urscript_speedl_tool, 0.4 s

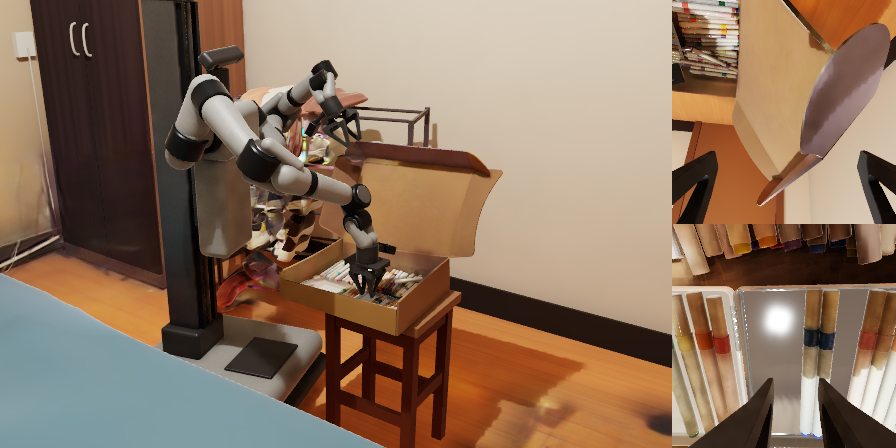R 81 786 1647, 2 100 2, 81 0 -59, 28. L 47 471 1998, 53 82 -21, 37 1 93, 89. Camera 829, 0 34 94, 100 0 0

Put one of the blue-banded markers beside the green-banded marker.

speedl(in_tool([-0.002, 0.001, 0.034, 0.01, 0.00, 0.00]), a=5) # right
rq_move(173) # right
speedl(in_tool([0.000, 0.000, 0.000, 0.00, 0.00, 0.00]), a=5) # left
rq_move(2) # left
